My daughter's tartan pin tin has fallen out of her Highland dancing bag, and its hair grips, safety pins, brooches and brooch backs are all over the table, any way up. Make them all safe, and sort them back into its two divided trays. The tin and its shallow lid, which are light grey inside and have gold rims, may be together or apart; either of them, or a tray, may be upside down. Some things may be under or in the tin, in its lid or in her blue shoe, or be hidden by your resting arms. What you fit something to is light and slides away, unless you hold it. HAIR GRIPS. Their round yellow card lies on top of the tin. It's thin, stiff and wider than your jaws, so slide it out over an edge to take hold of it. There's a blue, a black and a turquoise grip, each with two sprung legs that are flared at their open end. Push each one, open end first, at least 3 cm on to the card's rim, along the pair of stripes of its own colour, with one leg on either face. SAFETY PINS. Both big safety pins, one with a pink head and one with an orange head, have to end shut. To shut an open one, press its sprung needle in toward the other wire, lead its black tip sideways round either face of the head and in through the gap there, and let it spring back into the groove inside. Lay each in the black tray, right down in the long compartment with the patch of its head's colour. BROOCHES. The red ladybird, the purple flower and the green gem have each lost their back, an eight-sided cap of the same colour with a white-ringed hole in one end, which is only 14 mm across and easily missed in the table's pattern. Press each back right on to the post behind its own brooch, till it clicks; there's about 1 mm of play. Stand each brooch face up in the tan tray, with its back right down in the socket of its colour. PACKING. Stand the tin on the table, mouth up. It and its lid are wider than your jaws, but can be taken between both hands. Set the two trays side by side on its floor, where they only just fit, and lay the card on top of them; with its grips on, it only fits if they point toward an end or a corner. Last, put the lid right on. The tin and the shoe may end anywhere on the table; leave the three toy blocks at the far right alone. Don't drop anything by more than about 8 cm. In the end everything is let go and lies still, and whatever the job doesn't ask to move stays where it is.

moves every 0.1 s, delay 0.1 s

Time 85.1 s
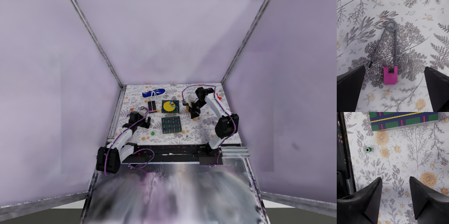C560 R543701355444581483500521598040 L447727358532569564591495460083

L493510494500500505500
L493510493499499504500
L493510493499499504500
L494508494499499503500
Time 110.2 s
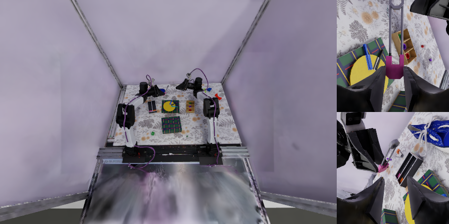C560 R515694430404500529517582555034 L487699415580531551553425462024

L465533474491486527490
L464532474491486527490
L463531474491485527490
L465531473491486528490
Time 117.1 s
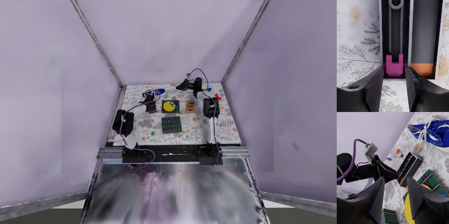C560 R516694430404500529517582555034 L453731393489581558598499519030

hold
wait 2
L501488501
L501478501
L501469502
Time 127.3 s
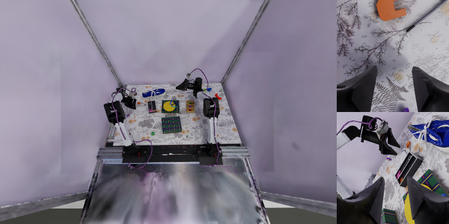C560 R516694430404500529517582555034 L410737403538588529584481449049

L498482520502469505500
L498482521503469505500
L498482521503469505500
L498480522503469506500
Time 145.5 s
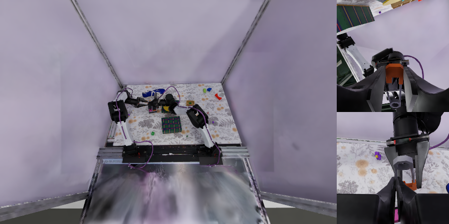C560 R453697386400495506507479598002 L451708394588547507510467594024

R503502507520507499499
R504502507521508499499
R504502507521508500499
R504501507517505503499
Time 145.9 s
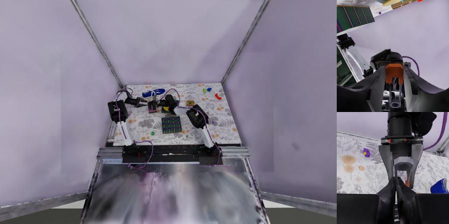C560 R453697387401494509511463592002 L451709394588548507510467594024

R504501507513502506499
R503501506510499510499
R501501503509497513499
R500501502508495515499
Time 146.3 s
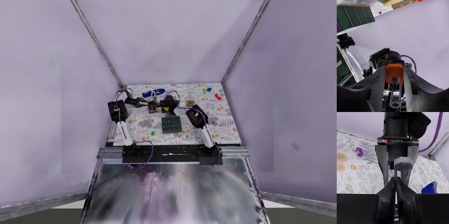C560 R453697388401491510513455588002 L451709394588548507510468594024

R500501502506494515499
R500501502505495512499
R501500502504497508499
R502502500496497505499
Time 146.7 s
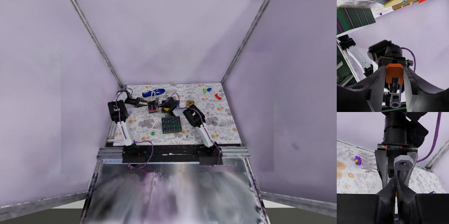C560 R452697388402480504514453587002 L451709394587548507511467594024

R501503499489496504499
R501503499490497504499
R501503500493498504499
R501502501498499504499
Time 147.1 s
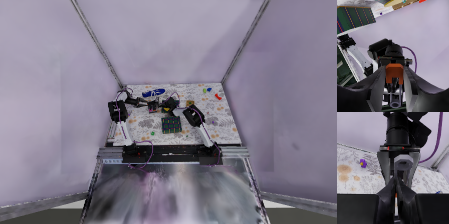C560 R452697387402479504512461591002 L451709394587548507511468594024

R502502502500499504499
R501503502500500503499
R501502502501500503499
R501502502501500503499
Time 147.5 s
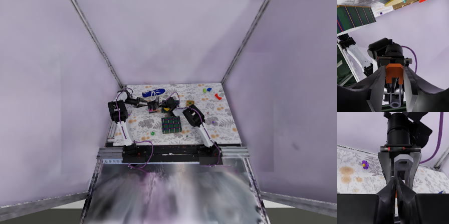C560 R452697387403478504512462592002 L451709393587548506511468594024

R501502502
R501502502
R501502502
R501502502
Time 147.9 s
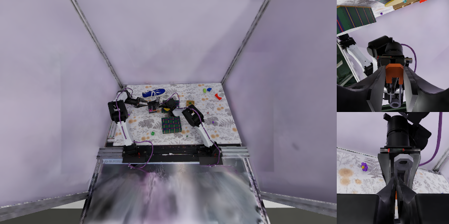C560 R452697387403475503513462591002 L451709393587548506511468594024

R501502502
R501502502
R501502502500500499514
R500502502500500499508
R504503501500500499506
R507506500
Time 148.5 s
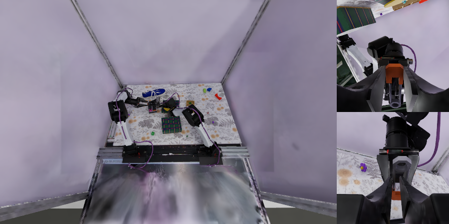C560 R452696387403474503513461591011 L451709394587549507511468594024

R509508500
R510509500
R512510500498501499525
R514511500497501498525
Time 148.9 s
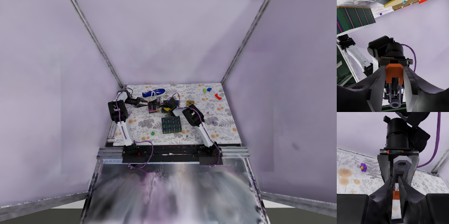C560 R454696387403474501512459591016 L451709394587549507510468594024

R513511500497502498518
R512506506497504499500 L500499498
R508504504497503499500 L500499498
R503503498497502498500 L500499498
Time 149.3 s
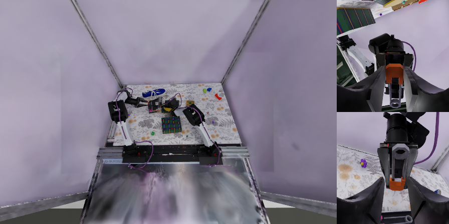C560 R457697388403474502513459590034 L451709394587548507511467594024

R501505495497501498500
R500505495496501498500
R500502496497501498500
R500497497
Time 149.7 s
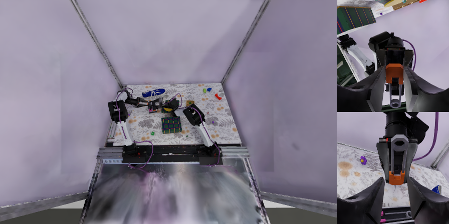C560 R458700388403475503513461591034 L451709394587548507511468594024

R500494499
R499494499
R499497499
R498501499
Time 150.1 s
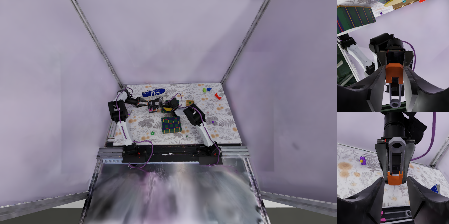C560 R458698388403475505514462591034 L451709394587548506511468594024

R498503499
R499502499
R499501499
hold
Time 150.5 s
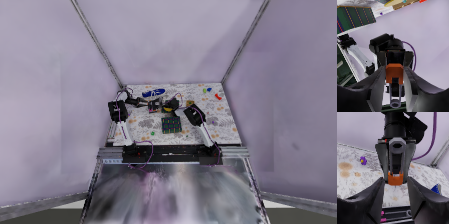C560 R458698388403476505514462592034 L451709394587548506511468594024

hold
R511503497496505497516 L501495503504504506490
R523506494491510493516 L503490506507507512490
R535508491487515490512 L503489510511511518490
R541500492487517490500 L505490511514513521490
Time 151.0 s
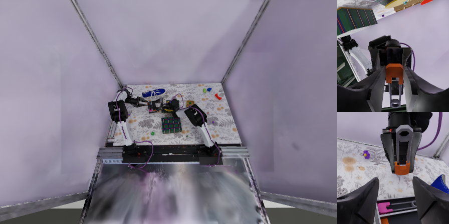C560 R462702386402482510516468593049 L451708395585552506515466593024

R544500495488519490500 L506496509513514522490
R546508497486519489500 L504503508512513522490
R534514500488515491500 L501505506508510517490
R535518501488515490500 L499506507509510517490
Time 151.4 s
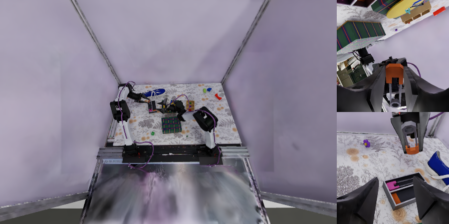C560 R474699380404493527528477593050 L454705398575567504533459585024

R539520501487516489500 L499505509510510518490
R536520500488513490500 L499504509510509516490
R539514499488514491500 L502503509511510517490
R541513499488515491500 L502504510512511518490
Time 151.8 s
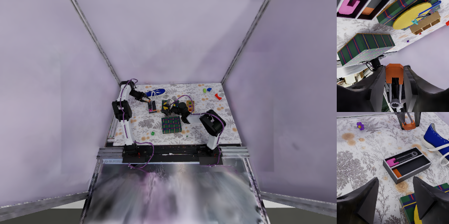C560 R484701379409506540539484591050 L454706400564577503547458578024

R536518498488513491500 L500504510511509516490
R539519496487514490500 L500504512512510517490
R541519495486514490500 L499505513512510518490
R536522495486512491500 L498504513512509516490
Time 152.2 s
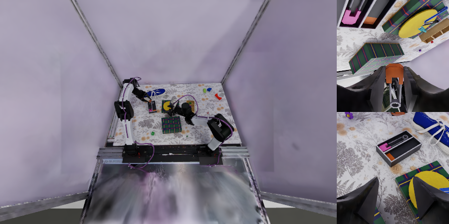C560 R494703377414516549548487587050 L455707402554584504558459571024

R539521494485514490500 L499505514512510517490
R541521493484515490500 L499506514513510519490
R536523493484513491500 L498504515513509516490
R541523492483514491500 L499504516514510518490
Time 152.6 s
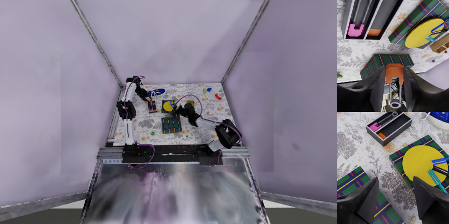C560 R506705374425530558559491580050 L457710404541591506571464561024

R543524491482515490500 L499504519515511519490
R537525491484513492500 L498502520515509516490
R540524489483514491500 L499504522516510517490
R542525488482515490500 L498506523517510518490
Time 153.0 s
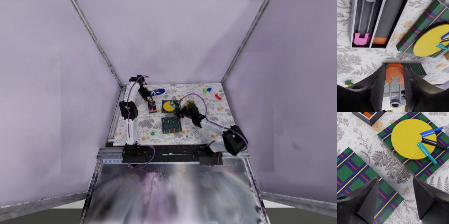C560 R515706372434540563567494574050 L458711405531595508580470552024

R535524490484513492500 L497505523516508516490
R538521489483515491500 L499506524517509517490
R536519490484515492500 L499506524517510518490
R532516492485514493500 L497504523516509516490
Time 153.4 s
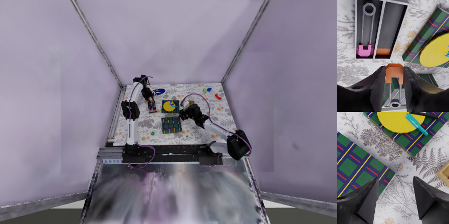C560 R526711368446554564575496566050 L459715407519597513588477543024

R529511494487513493500 L498501524517509515490
R525507496488512494500 L497500523517508514490
R522503498490512495500 L496499523517507514490
R519501500491511496500 L498493523517506512490
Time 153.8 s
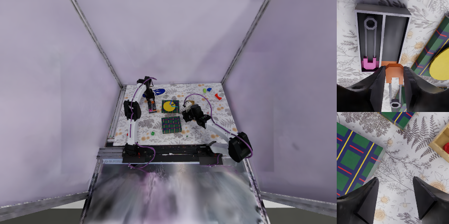C560 R535715365458566562581496558050 L459720409508598517593486533024

R512500501494509498500 L499484523517504509490
R507498503496506500500 L499482523517504508490
R503498505498504502500 L498484522517504508490
R500496506499503502500 L498485521517505509490
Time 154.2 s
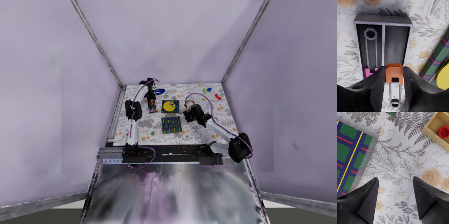C560 R539716363466572561584495553050 L459725410501598521596493527024

R499495507500503503500 L499483521517505509490
R498495507500503503500 L501480523518505508490
R498495506500502503500 L500477523519504507490
R498497505 L499475522517503506490
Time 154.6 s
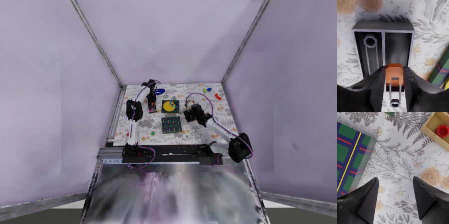C560 R540715364466571562586496551050 L459729411496597524598499522024

R498500503 L499472521516502504490
R498503501 L499470521515501503490
R498503500 L500470520514500502490
L500471518514500501490
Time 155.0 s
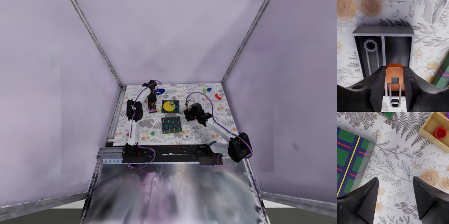C560 R540715365466571562586497550050 L459729412494596527598501520024

L501472517513500501490
L501479513510500500490
L500491507504500500490
L500504502
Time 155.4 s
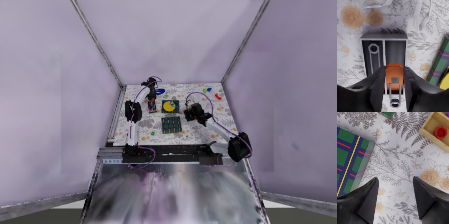C560 R540715365466571562586497550050 L459720416494592539598498520024

L500509499
L500509499
L500509499
L500509499
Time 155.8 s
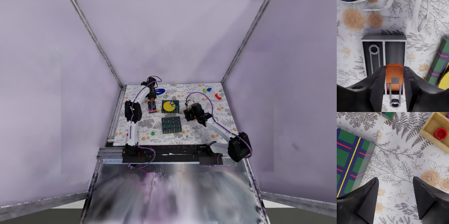C560 R539715365466571562586497551050 L459720416494592540598498520024

L500508499
L500508498
L499505497
L499502497
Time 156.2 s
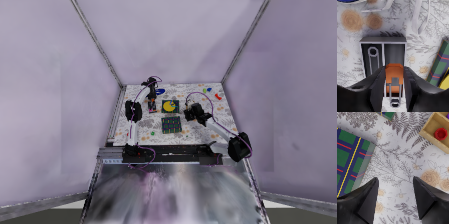C560 R539715365466571562586497551050 L459722417493592538598499520024

L500499498
hold
hold
hold
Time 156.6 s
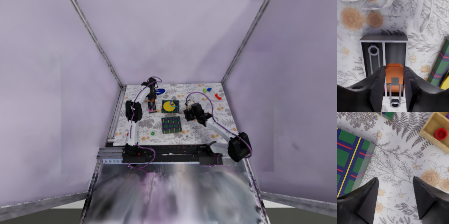C560 R539715365466571562586497551050 L459722416493593537598500520024

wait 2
L500505501
L498512502501499500490
L498512502
L499516502
